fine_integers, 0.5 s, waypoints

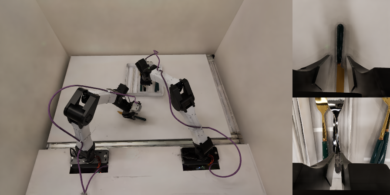R 481 -11 37, 51 4 -86, -6 -100 -8, 13. L 245 57 19, -25 -71 -66, -95 33 0, 34. Camera -186 10 954, 52 -2 -86, -3 -100 1
48062,-1117,3699,-29713,1150,-8113,1274,24527,5719,1866,13778,-19307,6223,3390

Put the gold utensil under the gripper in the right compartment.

48201,-994,4350,-29582,1126,-8267,0,24527,5719,1866,13778,-19307,6223,3416
